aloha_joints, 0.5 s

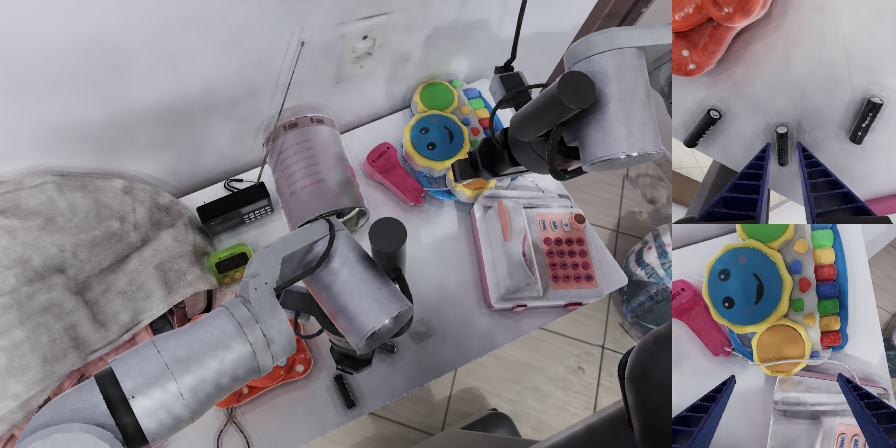R joints -96 -66 67 -114 -87 87 -5, 398 -159 97, 31 -4 -95, -21 -98 -3, 103. L joints 77 151 91 -126 105 68 -34, 260 112 30, -7 -8 -99, 73 -68 0, 27. Camera 186 199 746, 33 -15 -93, -42 -91 0
[1.346, 2.637, 1.597, -2.192, 1.837, 1.189, -0.599, 0.26, -1.678, -1.158, 1.176, -1.994, -1.520, 1.516, -0.085, 1.00]

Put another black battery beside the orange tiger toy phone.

[1.362, 2.644, 1.583, -2.195, 1.812, 1.172, -0.607, 0.27, -1.678, -1.158, 1.176, -1.994, -1.520, 1.516, -0.085, 1.00]
